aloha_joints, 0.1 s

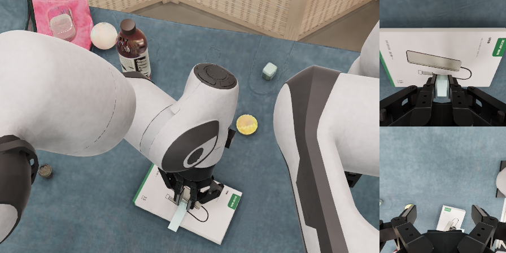R joints 0 -40 1 -153 1 111 45, 324 -243 302, -3 0 -100, -100 -1 3, 85. L joints -17 11 -22 -144 -7 136 -63, 272 -13 53, -35 8 -93, -26 -96 1, 17. Camera 18 -69 1003, 40 7 -91, 18 -98 0
[-0.296, 0.199, -0.385, -2.520, -0.123, 2.366, -1.099, 0.20, 0.002, -0.703, 0.009, -2.676, 0.012, 1.942, 0.781, 1.00]

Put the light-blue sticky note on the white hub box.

[-0.311, 0.207, -0.372, -2.520, -0.101, 2.382, -1.120, 0.00, 0.002, -0.703, 0.009, -2.676, 0.012, 1.942, 0.781, 1.00]
